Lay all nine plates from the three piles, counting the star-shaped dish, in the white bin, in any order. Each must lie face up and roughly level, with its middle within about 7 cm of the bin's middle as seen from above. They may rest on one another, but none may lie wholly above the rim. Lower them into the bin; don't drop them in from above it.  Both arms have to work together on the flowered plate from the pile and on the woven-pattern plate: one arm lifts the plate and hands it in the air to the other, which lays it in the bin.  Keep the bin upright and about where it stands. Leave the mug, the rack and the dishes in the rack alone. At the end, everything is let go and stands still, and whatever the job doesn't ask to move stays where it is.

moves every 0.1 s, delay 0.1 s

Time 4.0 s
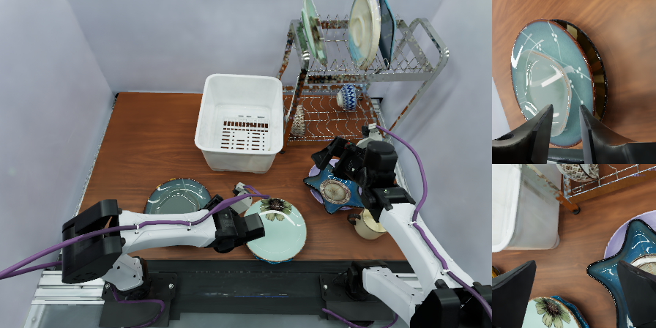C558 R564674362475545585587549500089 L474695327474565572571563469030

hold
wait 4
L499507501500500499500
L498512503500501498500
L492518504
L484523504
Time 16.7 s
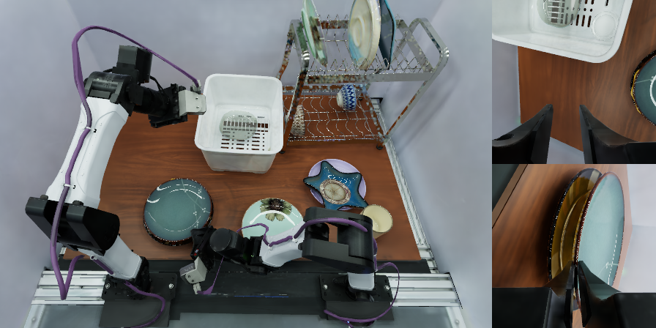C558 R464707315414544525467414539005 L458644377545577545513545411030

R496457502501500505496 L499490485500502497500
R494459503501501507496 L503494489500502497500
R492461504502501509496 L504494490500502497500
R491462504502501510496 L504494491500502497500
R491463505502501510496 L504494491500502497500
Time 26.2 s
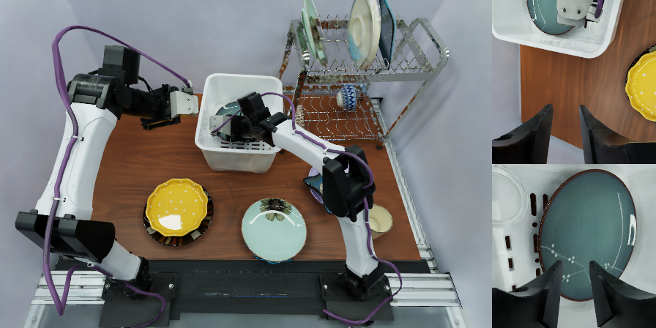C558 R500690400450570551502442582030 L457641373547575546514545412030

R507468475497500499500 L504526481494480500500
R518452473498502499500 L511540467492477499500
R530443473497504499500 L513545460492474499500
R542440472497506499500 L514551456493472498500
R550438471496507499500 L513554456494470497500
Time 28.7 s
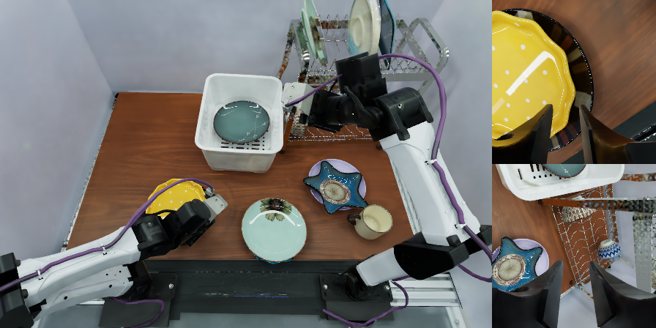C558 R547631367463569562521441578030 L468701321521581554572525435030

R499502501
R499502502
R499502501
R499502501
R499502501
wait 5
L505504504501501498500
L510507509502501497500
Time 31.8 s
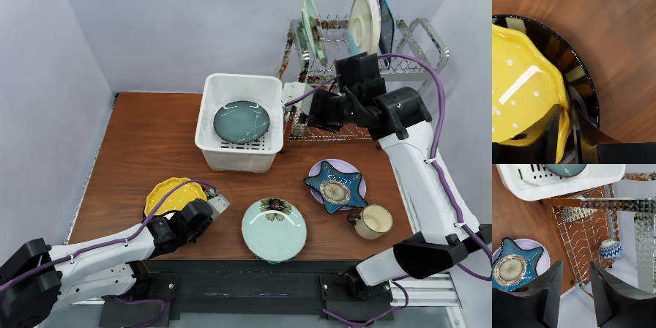C558 R547631368463569562521441578030 L468711326520580557572527436014

L488475503520496524490
L494469505521497523488
L500465509522497519490
L503465512519496511493
L505467513518497507493
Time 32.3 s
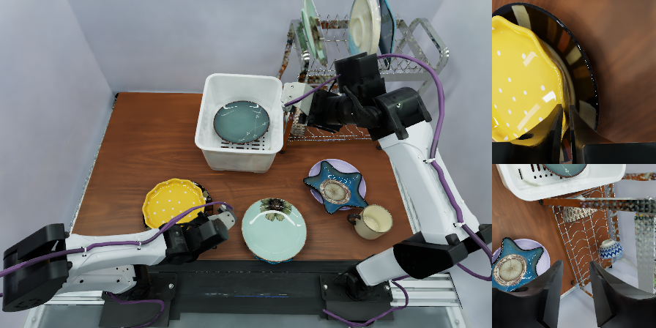C558 R547631368463569562521441578030 L466710323502575566559553438008

L504469515515497504494
L503471516514497503494
L501471517514496502494
L501471517514496502494
L502471518515496502494
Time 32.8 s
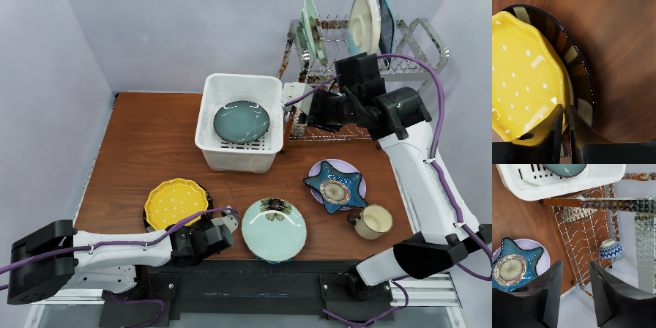C558 R547631368463569562521441578030 L467709322500574567557555439007

L502471518515497502494
L502472518514497501494
L498478515513497502494
L494484511510497503494
L492488509509498504494
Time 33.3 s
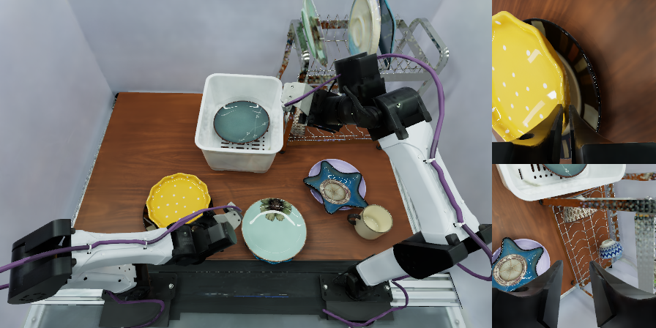C558 R547631368463569562521441578030 L469705324500570572558558443007

L493491507507498503494
L496492505505499502494
L498495503503499501494
L499498501
hold
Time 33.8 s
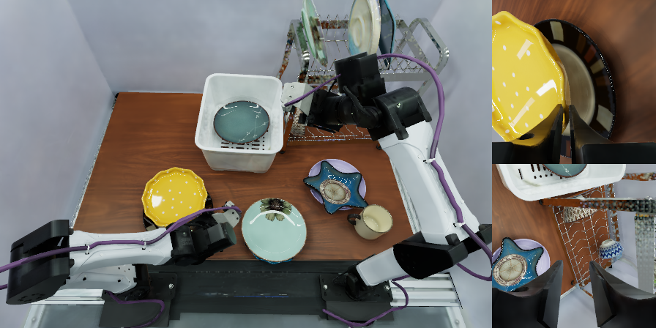C558 R547631368463569562521441578030 L467702326497565576557564448007

hold
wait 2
L497489501500501503494
L493477501501502506494
L499453507502505504494
L505435513503507501494
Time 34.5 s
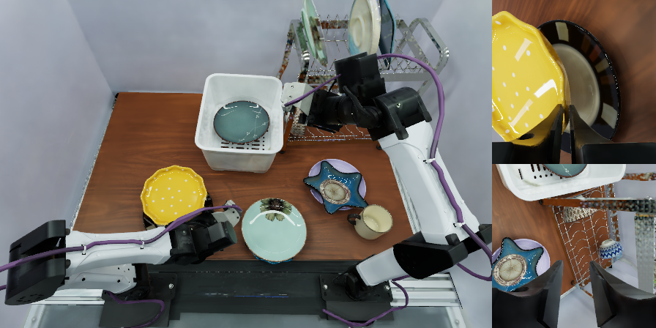C558 R547631368463569562521441578030 L467698326497564576556565448007

L515425524502510499494
L523425532500512499494
L532439544495517501494
L544453551491522502494
L554472560488528503494
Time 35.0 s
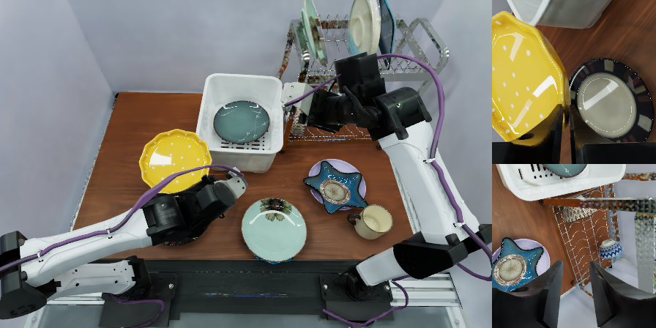C558 R547631368463569562521441578030 L473667339504559581555566449007

L562483565487533501494
L564490568488537498494
L566490571490540495494
L566485574494541491494
L565480576497542488494
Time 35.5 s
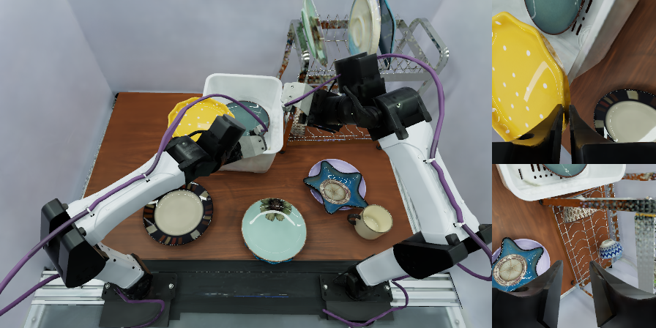C558 R547631368463569562521441578030 L486662365515572568533561428007

L562478571501541485494
L558476566505539483494
L552479555507535482494
L548479548508531481494
L543491536506525482494
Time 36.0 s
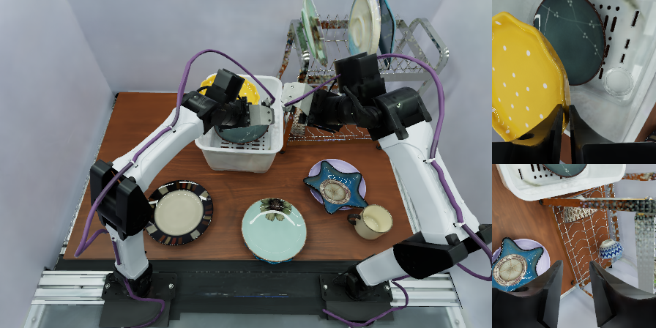C558 R547631368463569562521441578030 L497662391536575555510556418007

L538501527504521482494
L534512517501516483494
L532518514499514482494
L531522514498511482494
L530527514497510483494
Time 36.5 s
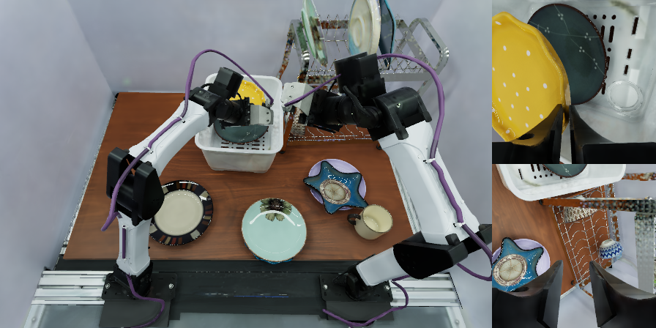C558 R547631368463569562521441578030 L500673397542578546502550413007

L529525514499509483494
L529521513501509483494
L529512511503509482494
L529504512505508481494
L529499513506508481494
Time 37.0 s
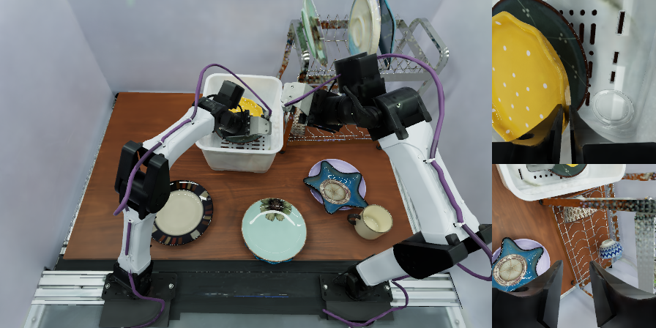C558 R547631368463569562521441578030 L500689397540583538500542409007

L528498512505508481494
L527494511505508481494
L527491511505508482494
L527488510505508482524
L528486510505508482524
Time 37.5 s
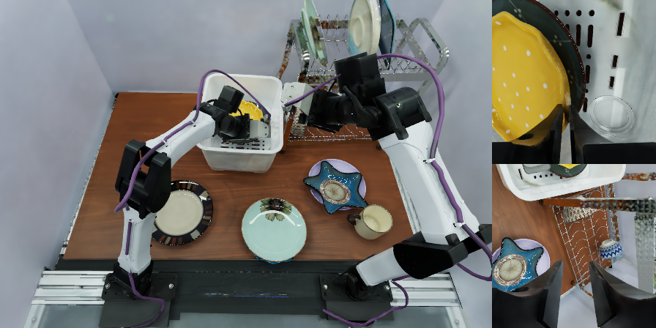C558 R547631368463569562521441578030 L500692397541582539501542409008

L527486509504508482521
L523491503501507484500
L520496496497507486500
L518500491495507488500
L517504487494507490500
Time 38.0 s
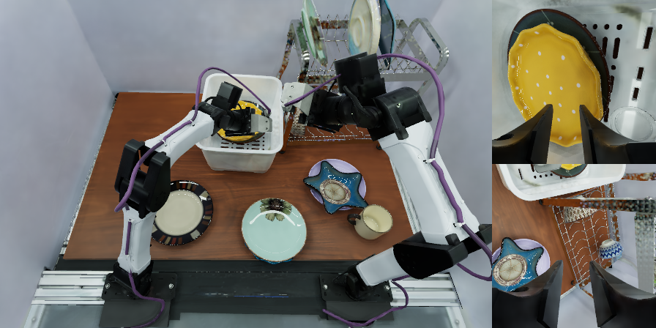C558 R547631368463569562521441578030 L503688404548575546503551414030

L504521479488504498500
L491536474484500506500
L490531477486500507500
L491527481488500506500
L495523485490500504500
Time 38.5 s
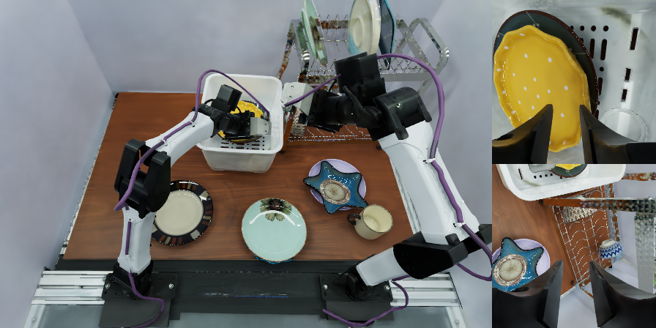C558 R547631368463569562521441578030 L503691401549577542502547412030

L497519487492501503500
L498518488492501502500
L498518489492501502500
L499516490493501502500
L500513493495501501500
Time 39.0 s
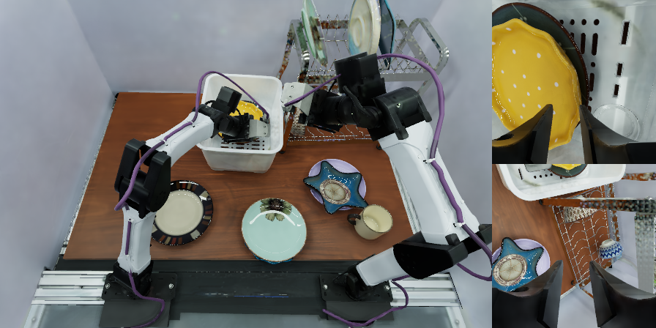C558 R547631368463569562521441578030 L501694399546580538501543410030

L501508495497501500500
L503502498
L503499499
L503498500
L502498500
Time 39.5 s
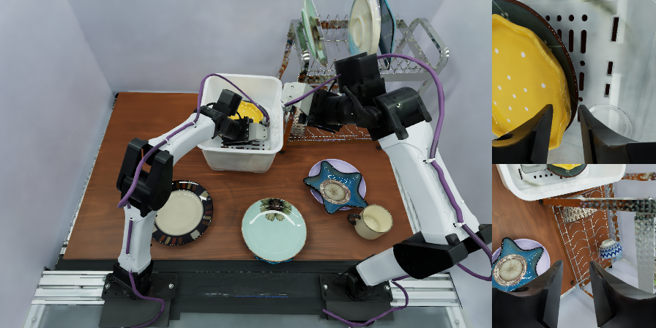C558 R547631368463569562521441578030 L501697397545582535501539408030

L502498501
L501498501
L501498501
L501498501
L501498502
L500497502
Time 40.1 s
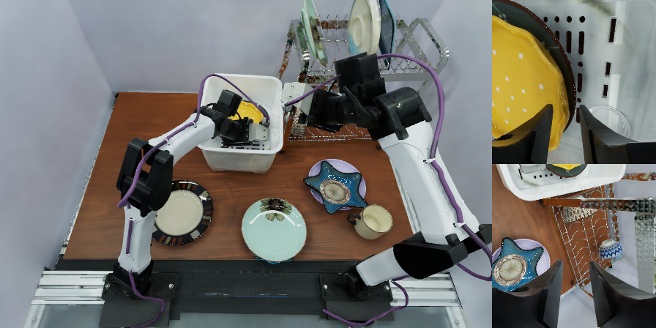C558 R547631368463569562521441578030 L501697397545582534500538408030

L500497502
L501497502
L501497501
L500497501
L500498501
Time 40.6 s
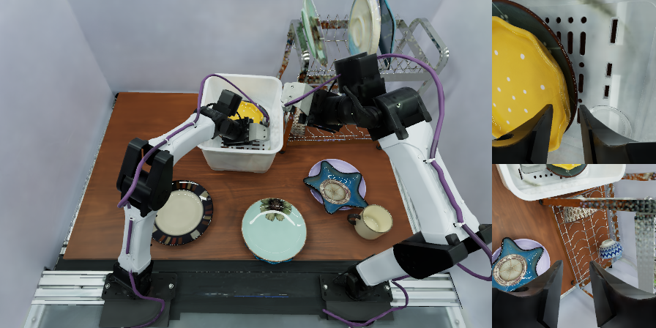C558 R547631368463569562521441578030 L501697397546582535501539408030

L500498501
L499490495499500501500
L499482491498500501500
L501472488497499500500
L504460487497498498500
L507441488498495490500
L508427488498492483500
L505418482495487476500
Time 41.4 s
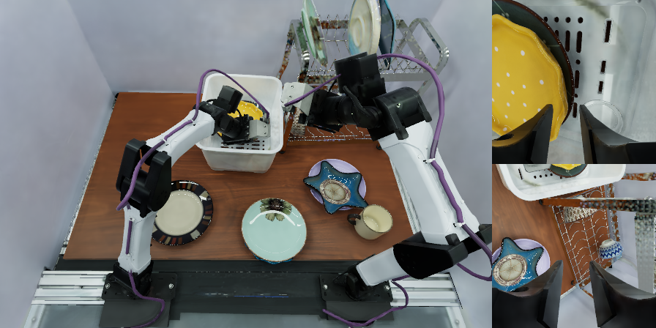C558 R547631368463569562521441578030 L501692394546583532504534406030

L502413479493483471500
L500421470489481470500
L497432463485480470500
L498453451481480471500
L501468444478481472500
